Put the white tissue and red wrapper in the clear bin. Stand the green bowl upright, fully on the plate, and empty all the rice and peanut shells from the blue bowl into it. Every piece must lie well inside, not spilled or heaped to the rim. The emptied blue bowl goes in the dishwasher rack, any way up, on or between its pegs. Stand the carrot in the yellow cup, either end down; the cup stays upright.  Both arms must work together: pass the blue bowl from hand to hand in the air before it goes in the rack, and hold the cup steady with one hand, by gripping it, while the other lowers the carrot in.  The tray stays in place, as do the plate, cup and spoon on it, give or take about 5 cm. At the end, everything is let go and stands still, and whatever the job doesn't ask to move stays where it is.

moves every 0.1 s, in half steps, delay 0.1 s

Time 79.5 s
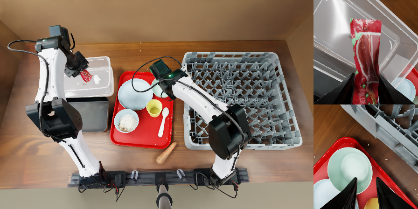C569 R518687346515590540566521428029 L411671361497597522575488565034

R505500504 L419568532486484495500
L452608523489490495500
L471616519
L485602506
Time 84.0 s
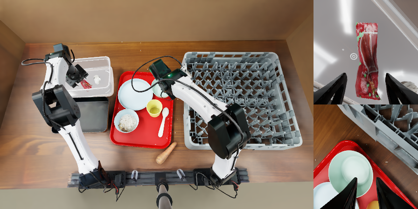C569 R519687346518589542565521427029 L398705366497599513568492573057

R500562500 L502448499
R500580500 L500426497
R500578500 L502402499
R500568500 L502388499
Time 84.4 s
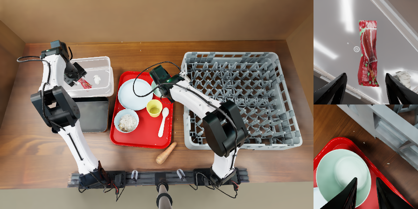C569 R518698346517589542565521427029 L399697364498599512568493573057

R498542504 L516394491507512500500
R498526504 L529408481508522497500
R496512505 L559436462510546493495
R498504504 L582458450513564488495
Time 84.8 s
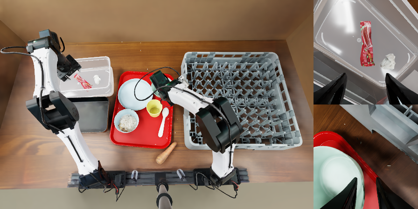C569 R519706346518590541566520427029 L401679361498599516572490568056

R498500504501498502485 L613490424513586483492
R498498504501498502485 L636514415513602481494
R496498505501498502486 L647528409516612481492
R498496507501500502492 L650528410521616482494
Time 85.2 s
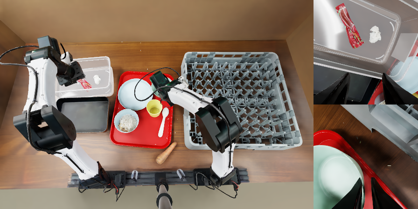C569 R518706346518590540566520427012 L416673349511596525592480534046

R499498506501500502490 L648524408529616481492
R501498504501500502494 L650520407533616481494
R504498502 L642526410534610482493
R504498502 L636534415537604483495
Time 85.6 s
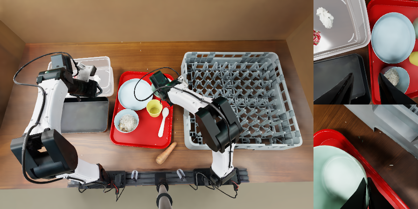C569 R518706346517590541566521428004 L437674334533590528593474476036

R502498503 L611546428530586483495
L593552437524570485500
L562552457513548488500
L545550467505530489500
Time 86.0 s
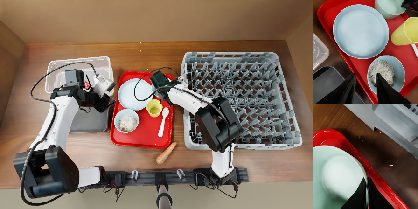C569 R518706346517590541566521428004 L452678324548583527573479435031

L529536479498518491500
L522528479494510492500
L518522484492508493500
L517522483492506493500
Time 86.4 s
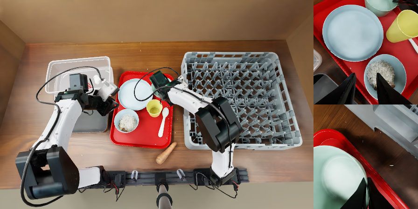C569 R518706346517590541566521428004 L454681323551582527568481429031

L517522483491504492500
L517522483490504493500
L513518488491504494500
L510516493495502496500
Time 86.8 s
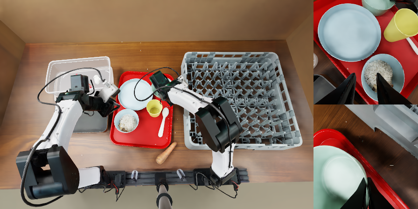C569 R518706346517590541566521428004 L455682322553581525566479428031

L505516494493500498500
L502512496
L500506500
hold
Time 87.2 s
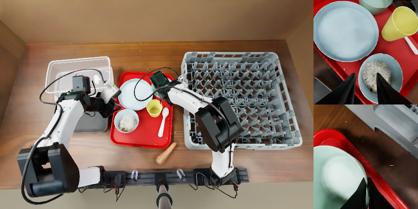C569 R518706346517590541566521428004 L456683321554581523565477428031

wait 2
R500492500
R500486500
R500470500
R500454500
R494434505503496500496
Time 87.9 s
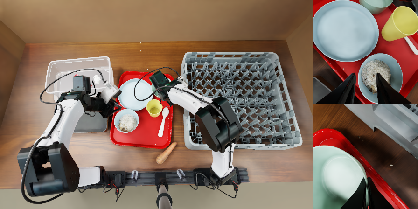C569 R518706346517590540566519428004 L456684321554581522565476428031

R487418512505492504496
R469412523508478504496
R453414530508466507496
R431430531506446508496
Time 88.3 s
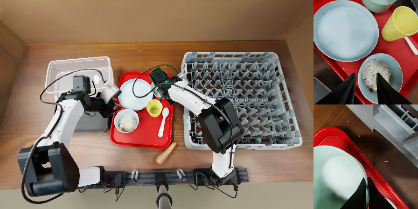C569 R517700345516592537571515431004 L456684321554581522565476428031

R416446527503428508496
R403460524502414506496
R392470522504406505496
R393486519504404502496
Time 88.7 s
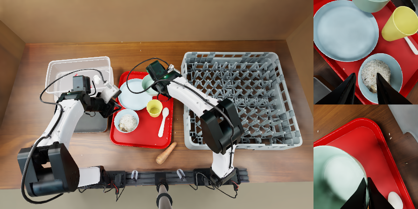C569 R506694350499592540589519458004 L456684321554581522565476428031

R395500515504402499496
R409512512506414501496
R418514510508426501496
R441526504507446502496
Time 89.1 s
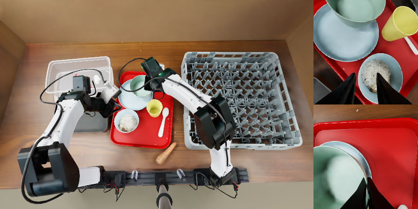C569 R493695353481591537598521500004 L457684321554581522565476428031

R455536503507462502496
R470542500504478502496
R485554489497486500496
R493554483493492498496
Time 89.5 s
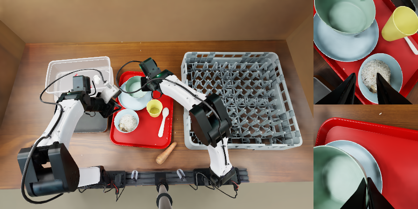C569 R487698355472588539596522518004 L457684321554581522565476428031

R495546484493494498496
R493528488496496498496
R495518489
R495516489496498498514
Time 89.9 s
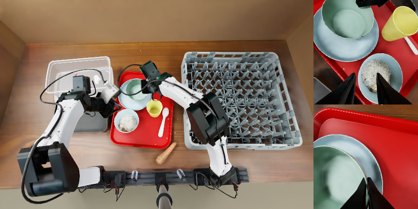C569 R487703355472589537596522520004 L456684321554581522565476428031

R495516489496498498510
R495516489496498498507
R493516490
R496516491
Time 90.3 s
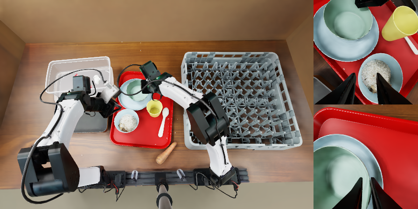C569 R487703354472589537596521520014 L456684321554581522566476428031

R497512492
R498504497500500500519
R499502498500500500519
R502502499500500500510
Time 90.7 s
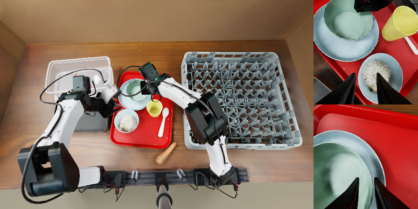C569 R486705353473589535596521521028 L456684321554581522566476428031

hold
hold
hold
hold
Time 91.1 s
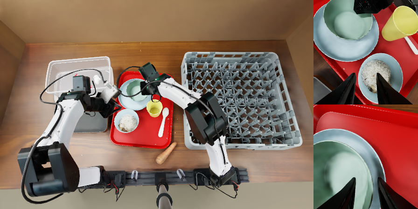C569 R486705353473590535596521521033 L456684321554581522566476428031

hold
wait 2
R502490499 L498516501
R503482498 L497534502
R507460492 L497566500500502500500
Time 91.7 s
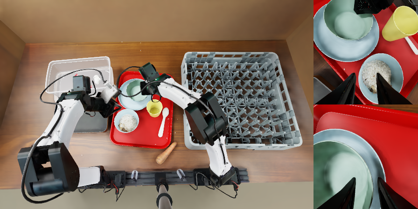C569 R486705353473590535596521521033 L456684322554581523566477428031

R510440490 L496596488
R516408488503504508500 L501598477493502500500
R520378490508508514500 L503584473493502500500
R543364484509520526500 L502558476
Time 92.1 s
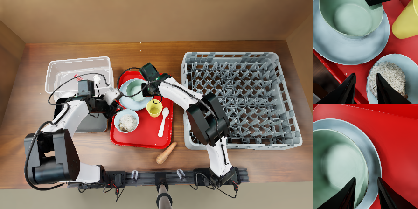C569 R489703349475592531596520520033 L456696323554581524565478428031

R565374474505530534500 L501546477
R602390467500548547500 L500532480
R623400464497558557500 L500522480
R632406453495562564500 L500516483497502500485
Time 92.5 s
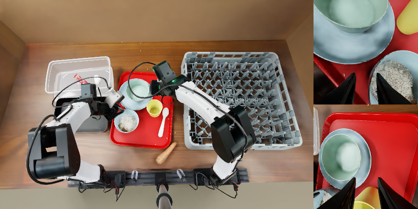C569 R500687344466586538594535506033 L456701323554581524565478428031

R629406450494560569500 L500516483497502500485
R613416451495552564505 L500516483497502500485
R597424456494546559505 L500516483497502500491
R565442467497532547500 L501512487497500500489
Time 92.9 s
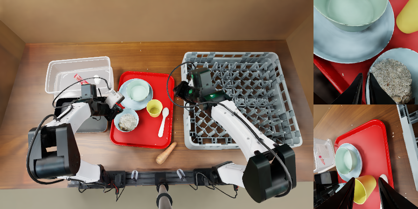C569 R523675337455574550576561478036 L456702322554581523565478427009

R544454475497522537500 L501506492499500498494
R519468486498512524500 L501506492
R508476491499506516500 L500504493
R502480493502504509500 L500504493
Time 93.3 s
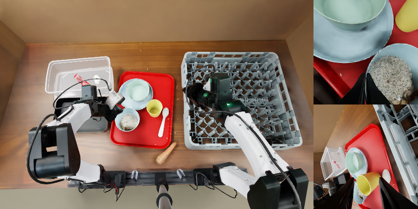C569 R530670333450567554562572468038 L457702321554581523565478427004

R505482496502504506500 L500504493
R506480498504504505500 L500504493
R506480498504504505500 L500504493
R504484499 L500504493
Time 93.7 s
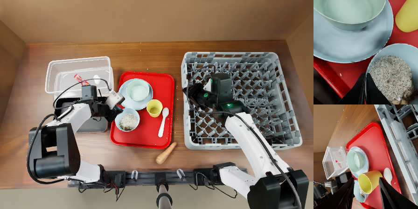C569 R530669333449566555560573468038 L457702321554581523565478427004

R503492500 L500504493
L500504493
L500504493
L500504493
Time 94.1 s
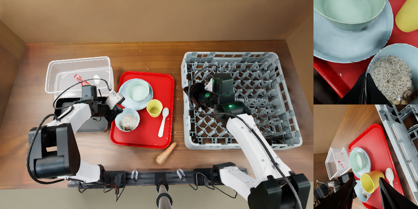C569 R531668333449565556559574468038 L457702321554581523565478427004

L500504493
L500498493
L500492493
L498478494
L499462496
L498442507502498503497
L495420524509498506497
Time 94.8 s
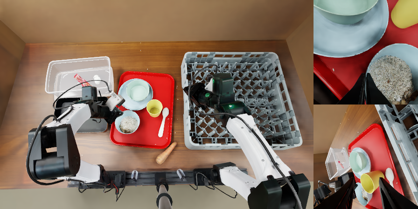C569 R531668333449565556559574468038 L457702317555582517564472429004

L492406546512492509497
L488400561512488513497
L485406568505480524497
L482414570500472530497
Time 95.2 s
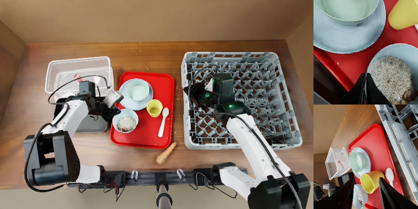C569 R531668333449565556559574468038 L455694318549586515568473431004

L477420574497464537497
L471426576497456540497
L468436575496452542497
L465440573498450544497
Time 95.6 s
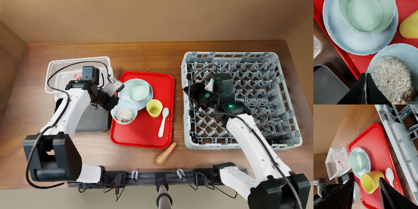C569 R531668333449565556559574468038 L454685326530594514580483442004

L463438574504448546497
L461434576510446547497
L463442572515450544497
L464452566518452541497
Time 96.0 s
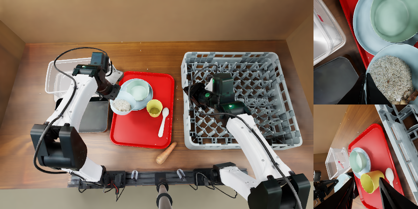C569 R531668333449565556559574468038 L450680335505599514592501460004

L467470554516460535497
L473482545516466528497
L480488537516476518497
L486490532515484511497
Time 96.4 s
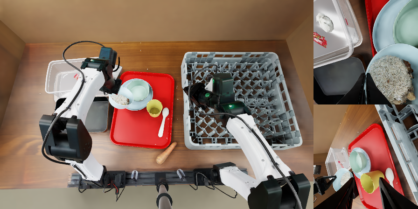C569 R531668333449565556559574468038 L447680340486598515595517475004

L492484526515490507497
L495484516509492506497
L497484512508494504497
L498484511508494504497
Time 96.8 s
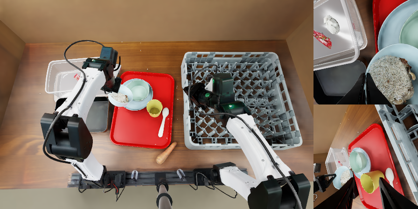C569 R531668333449565556559574468038 L446681342483597518596520479004

L498486511508496504497
L498486511508496504497
L500486510507496502497
L499488508
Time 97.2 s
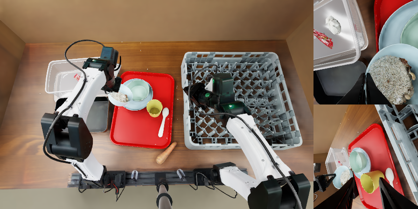C569 R531668333449565556559574468038 L445680343482597519595522480004

L500488507
L500488507
L500488507
L502488506
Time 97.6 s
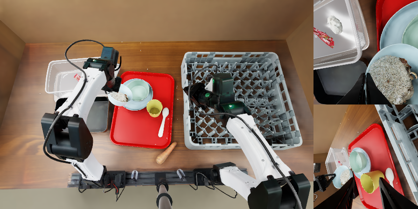C569 R531668333449565556559574468038 L445680343481596519596523481004

L502490506
L502490506
L501492504
L501494502
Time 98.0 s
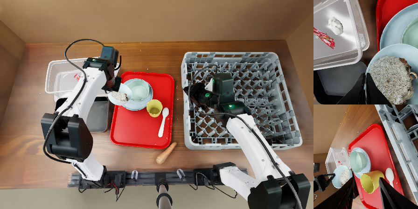C569 R531668333449565556559574468038 L445679344481596520596523482004

hold
hold
L502496506498506504497
L504494512494512509497
L509494528490524520497
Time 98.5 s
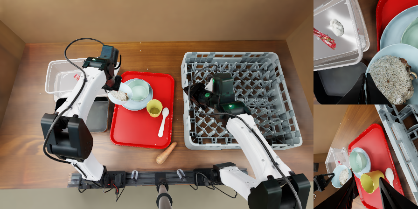C569 R531668333449565556559574468038 L446678345481596521595523481004

L510504540484536529497
L514510549478550541497
L517508554477558549497
L521504556481562556497
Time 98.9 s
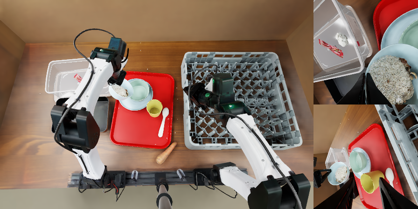C569 R531668333449565556559574468038 L449675352472594520587534463004

L524504552484564559497
L522504541486562562497
L522506533487558564497
L523506528492552563497
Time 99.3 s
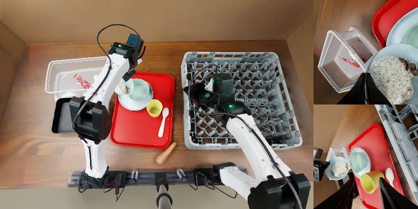C569 R531668333449565556559574468038 L456674360457585529560551438004

L523504525495548561497
L521508515497544560497
L514520502494540559497
L509522488493534558497
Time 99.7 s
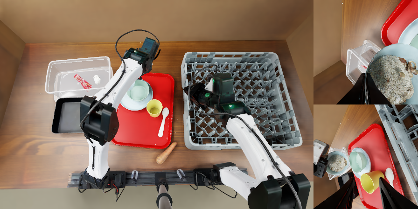C569 R531668333449565556559574468038 L464673366447572546529566430004

L509508486497532554497
L510494483501530552497
L509484481504528549497
L509482478506526548497
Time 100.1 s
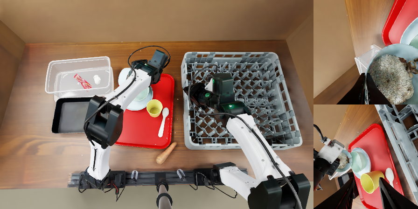C569 R531668333449565556559574468038 L470677367443558558502572430004

L505488474506524548497
L503492470504522549497
L502494466504520549497
L500496466504516549497
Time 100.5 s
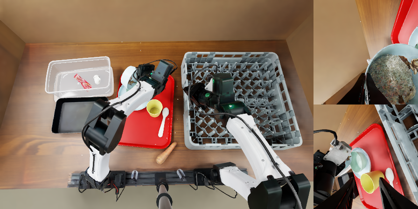C569 R531668333449565556559574468038 L476676366445542572481578440004

L498498464504512549497
L495504466500506547497
L492508466499502546497
L487510469496500538497
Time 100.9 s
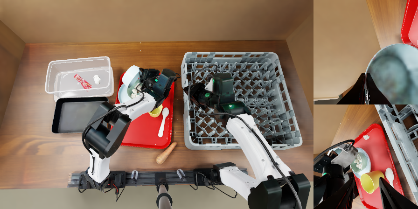C569 R531668333449565556559574468038 L479674364446526580465580451004

L484520472490498534497
L483524477487498527497
L484526482488496521497
L485528483489498515497
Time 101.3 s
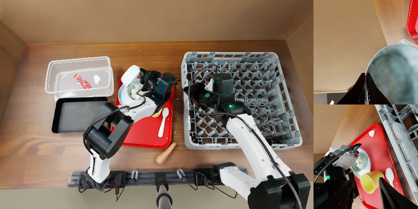C569 R531668333449565556559574468038 L480673363444518581457577453004

L487528485489498513497
L487530485490498510497
L488530487490498510497
L489524488492498509497
